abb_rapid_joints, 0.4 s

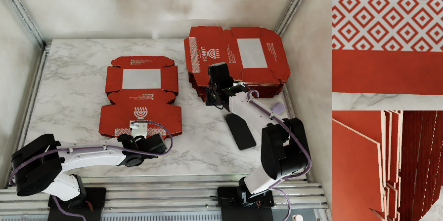R joints 20 93 60 -17 12 105, 416 -200 127, 66 0 -75, -75 0 -66, 92. L joints -64 86 45 -35 -29 -62, 187 84 59, 52 1 -86, 1 -100 -1, 93. Camera -136 0 967, 46 -1 -89, 0 -100 2
T_ROB_R: MoveAbsJ [19.7,92.8,60.2,-17.0,11.6,104.8], vmax, fine, tool0;
T_ROB_R: g_MoveTo 91.6;
T_ROB_L: MoveAbsJ [-63.9,86.1,45.2,-35.5,-29.4,-62.2], vmax, fine, tool0;
T_ROB_L: g_MoveTo 92.8;

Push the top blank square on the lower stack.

T_ROB_R: MoveAbsJ [19.8,92.9,60.4,-16.8,12.2,104.7], vmax, fine, tool0;
T_ROB_R: g_MoveTo 92.3;
T_ROB_L: MoveAbsJ [-64.0,85.9,44.9,-34.9,-30.1,-62.3], vmax, fine, tool0;
T_ROB_L: g_MoveTo 93.0;
